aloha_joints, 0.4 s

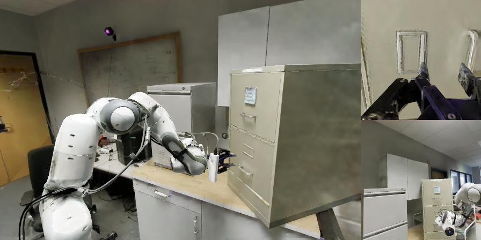R joints -14 18 -5 -118 -149 136 70, 691 -310 297, 76 -65 -11, -8 7 -99, 50. Camera -180 -548 744, 81 53 -24, 54 -84 -4
[-0.251, 0.320, -0.088, -2.059, -2.596, 2.374, 1.226, 0.58]

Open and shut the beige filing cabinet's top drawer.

[-0.252, 0.117, -0.094, -2.063, -2.561, 2.447, 1.111, 0.57]
